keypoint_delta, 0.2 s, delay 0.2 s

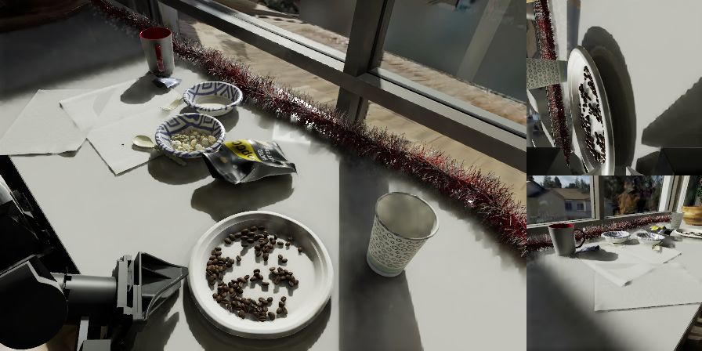R -112 451 272, 85 48 22, -45 88 -16, 26. Camera 476, 2 67 74, 100 -3 0

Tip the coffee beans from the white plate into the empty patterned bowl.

R522501505502500493496507494
